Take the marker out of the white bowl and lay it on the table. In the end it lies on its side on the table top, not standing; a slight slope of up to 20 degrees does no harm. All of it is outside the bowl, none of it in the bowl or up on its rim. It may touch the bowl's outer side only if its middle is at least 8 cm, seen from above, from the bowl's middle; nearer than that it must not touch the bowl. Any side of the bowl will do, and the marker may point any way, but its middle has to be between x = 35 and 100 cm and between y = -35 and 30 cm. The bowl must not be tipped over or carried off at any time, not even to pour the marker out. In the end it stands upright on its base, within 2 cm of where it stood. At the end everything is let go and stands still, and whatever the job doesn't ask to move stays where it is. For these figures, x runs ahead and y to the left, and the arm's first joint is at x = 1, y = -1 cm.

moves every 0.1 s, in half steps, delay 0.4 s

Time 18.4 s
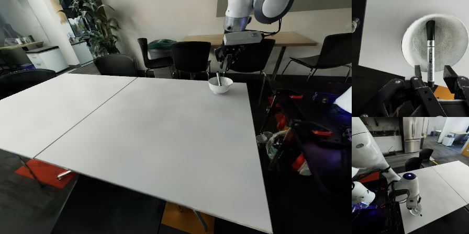C537 R558563429500597522400500498037e615415366

hold
hold
hold
R495524504
R490546507500498500500
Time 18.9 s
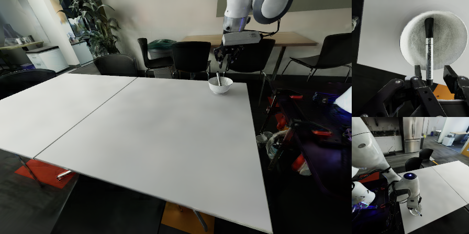C537 R557563430500597523400500498037e614415366

R485568511499496498500
R482580513
R484564512
R488558514
R491550514
R493544515
R495538514
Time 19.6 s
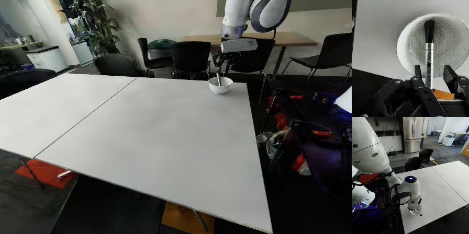C537 R556571431500597523400500497037e609419370

R497532512
R497526510
R497522510
R498520507
R498520507
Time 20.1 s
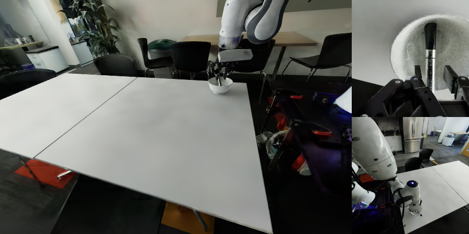C537 R555579433500597523400501497037e602425375

R498520507
R498514504
R498508504
R498502501
hold
